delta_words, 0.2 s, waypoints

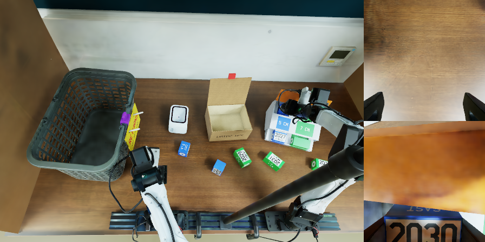R 546 821 608, -7 74 67, 96 23 -15, 58. L -84 836 285, -1 91 42, 100 0 2, 75. Camera 940, 3 84 54, 100 -4 0

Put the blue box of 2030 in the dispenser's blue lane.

R left 2 down 8 near 3 tipnear 2 cw 2 tipright 6 close 11 L right 0 tipaway 0 open 1
